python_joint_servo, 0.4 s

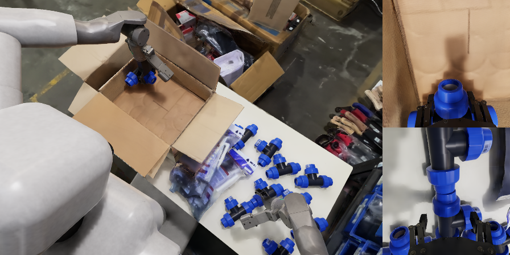R joints 54 78 -100 -91 -42 -25 24, 294 -397 75, 11 17 -98, 52 83 20, 72. L joints -102 38 125 -80 -29 27 -61, 475 241 237, 0 0 -100, -99 11 0, 55. Camera 108 -176 1058, 30 18 -94, 50 -86 0
right.servo_j([0.935, 1.355, -1.753, -1.588, -0.735, -0.435, 0.427])
right.gripper.move(0.072)
left.servo_j([-1.772, 0.658, 2.184, -1.402, -0.513, 0.474, -1.072])
left.gripper.move(0.055)

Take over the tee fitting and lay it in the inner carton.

right.servo_j([0.910, 1.309, -1.766, -1.539, -0.743, -0.414, 0.399])
left.servo_j([-1.728, 0.640, 2.203, -1.376, -0.528, 0.456, -1.023])
left.gripper.move(0.014)
